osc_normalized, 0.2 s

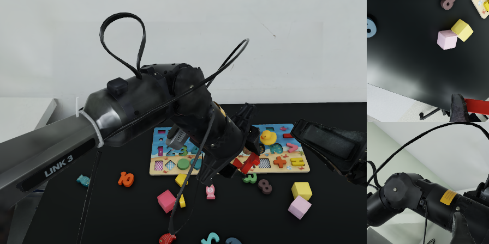R 243 -109 378, 58 81 11, 58 -31 -76, 39. L 285 -56 257, 9 -53 -84, 66 -60 45, 40. Camera 26 40 642, 68 2 -73, -3 -100 -5

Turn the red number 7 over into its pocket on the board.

[-0.019, 0.038, -0.001, -0.001, -0.001, 0.025, 0.22, -0.017, 0.034, 0.129, -0.185, 0.096, 0.072, 1.00]
